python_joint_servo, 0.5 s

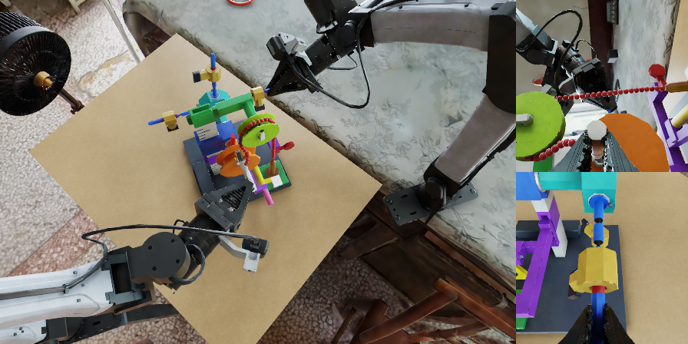R joints 22 99 64 -28 -56 -56, 298 -130 147, -6 86 -50, 100 5 -2, 8. L joints -89 87 32 48 -32 90, 96 -11 188, 53 -84 -12, -2 14 -99, 10. Camera -83 15 709, 36 -10 -93, -32 -95 -2
right.servo_j([0.376, 1.723, 1.125, -0.488, -0.976, -0.981])
right.gripper.move(0.008)
left.servo_j([-1.553, 1.524, 0.556, 0.830, -0.557, 1.569])
left.gripper.move(0.010)

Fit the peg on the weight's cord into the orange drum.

right.gripper.move(0.005)
left.servo_j([-1.545, 1.516, 0.548, 0.814, -0.549, 1.564])
left.gripper.move(0.000)
